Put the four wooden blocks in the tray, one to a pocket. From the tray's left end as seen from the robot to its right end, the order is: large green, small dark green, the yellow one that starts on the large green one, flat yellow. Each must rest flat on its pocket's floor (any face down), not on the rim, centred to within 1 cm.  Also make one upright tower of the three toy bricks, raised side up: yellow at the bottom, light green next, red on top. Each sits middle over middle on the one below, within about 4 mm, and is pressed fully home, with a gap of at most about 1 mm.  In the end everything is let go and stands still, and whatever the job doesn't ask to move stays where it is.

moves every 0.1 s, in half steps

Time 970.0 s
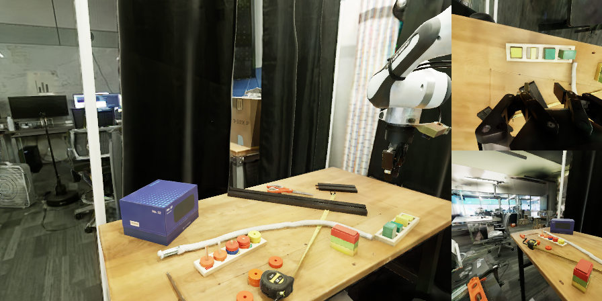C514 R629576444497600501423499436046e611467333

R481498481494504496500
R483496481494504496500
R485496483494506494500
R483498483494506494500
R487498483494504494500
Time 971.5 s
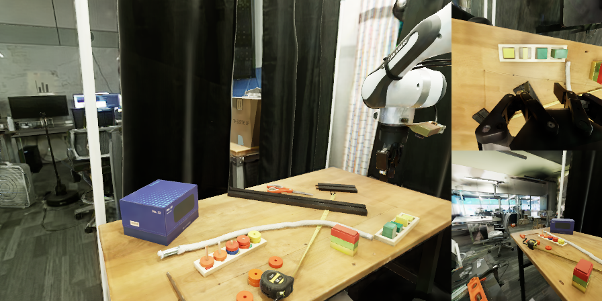C514 R625576441500600499421499438046e611467330

hold
hold
hold
hold
hold
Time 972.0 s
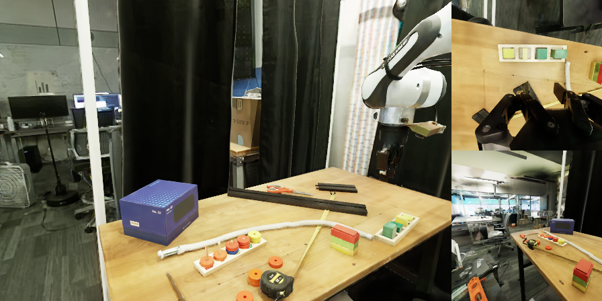C514 R625576441500600499421499438046e611467330

hold
hold
hold
hold
hold
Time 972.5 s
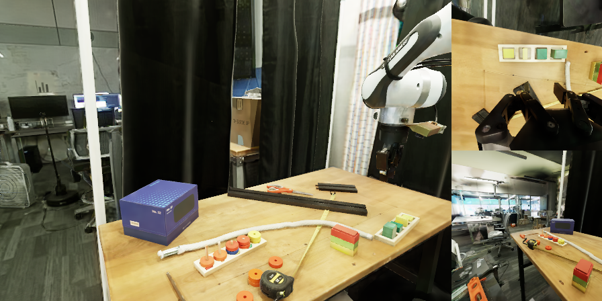C514 R625576441500600499421499438046e611467330

hold
hold
hold
hold
hold
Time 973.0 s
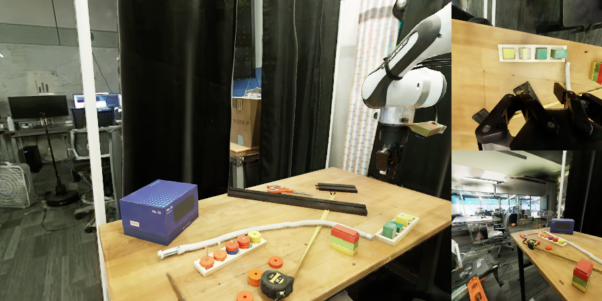C514 R625576441500600499421499438046e611467330

done
